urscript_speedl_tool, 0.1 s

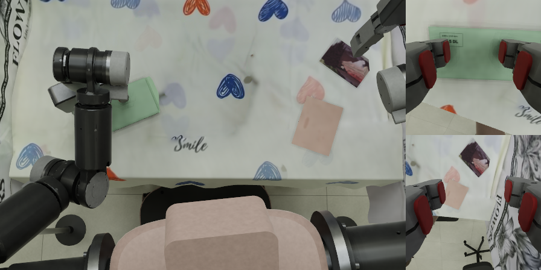R 392 904 380, 2 100 0, 99 -2 12, 106. L -261 1138 311, -5 99 10, 92 1 39, 90. Camera 1173, 0 98 19, 100 0 0

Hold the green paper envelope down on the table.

speedl(in_tool([0.000, 0.000, 0.000, 0.00, 0.00, 0.00]), a=5) # right
rq_move(0) # right
speedl(in_tool([0.002, -0.002, 0.008, 0.00, 0.00, 0.00]), a=5) # left
rq_move(40) # left
